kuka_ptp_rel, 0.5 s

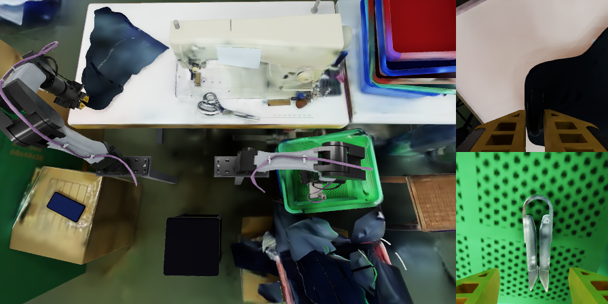R joints -95 147 57 9 -3 79, -20 -569 -214, 3 -16 -99, -12 98 -16, 46. L joints 34 96 61 -51 0 -32, 247 396 52, 5 3 -100, 91 -41 3, 9. Camera -122 -199 873, 20 2 -98, 1 -100 -2

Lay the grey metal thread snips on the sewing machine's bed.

L: PTP_REL {A1 0.03, A2 0.01, A3 0.06, A4 -0.05, A5 0.00, A6 0.03}
L: GRIP(0.0)
